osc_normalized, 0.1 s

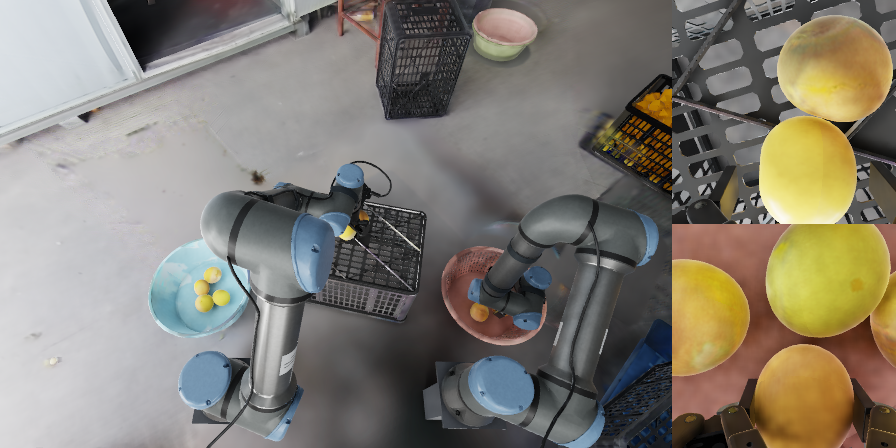R 340 -600 33, 0 0 -100, 76 -65 0, 61. L 504 7 322, 0 0 -100, -44 -90 0, 87. Camera -109 44 1409, 51 0 -86, 2 -100 1

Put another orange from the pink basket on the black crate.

[0.000, 0.000, 0.000, 0.000, 0.000, 0.000, 0.51, 0.000, 0.000, 0.000, 0.000, 0.000, 0.000, -1.00]
